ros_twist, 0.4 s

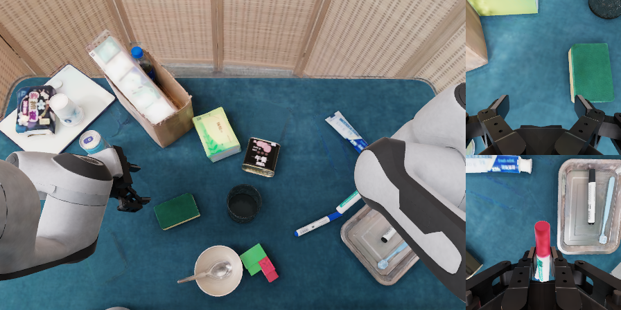R 365 -328 205, -4 -2 -100, -76 -65 4, 18. L 368 225 76, 20 -42 -88, -90 -43 0, 83. Camera 161 -7 865, 36 -1 -93, 4 -100 2

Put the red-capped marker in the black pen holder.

right_twist: {linear: {x: 0.000, y: 0.115, z: 0.024}, angular: {x: -0.25, y: -0.22, z: -0.05}}
right_gripper: {position: 0.000}
left_twist: {linear: {x: 0.000, y: 0.000, z: 0.000}, angular: {x: 0.00, y: 0.00, z: 0.00}}
left_gripper: {position: 0.084}
